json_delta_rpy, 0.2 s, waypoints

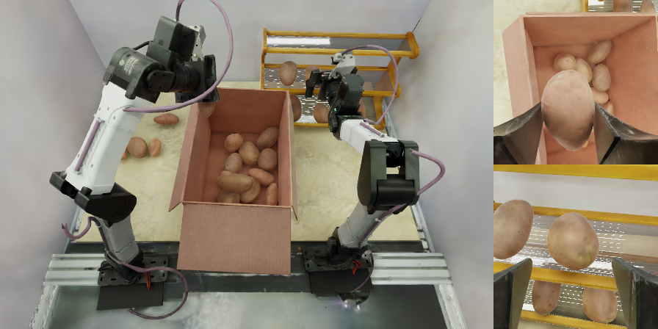R 535 -315 218, 99 7 -11, 7 -100 -2, 88. L 358 51 354, 65 -31 -70, -21 -95 22, 50. Camera -122 -17 859, 48 -4 -88, -6 -100 1

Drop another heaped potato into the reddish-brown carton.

{"right": {"position": {"x": 21.1, "y": -0.8, "z": -13.6}, "rotation": {"roll": -0.1, "pitch": -1.8, "yaw": 0.0}, "grip": 1.00}, "left": {"position": {"x": 6.2, "y": -21.8, "z": -21.8}, "rotation": {"roll": -0.2, "pitch": -1.2, "yaw": 3.6}, "grip": 0.11}}
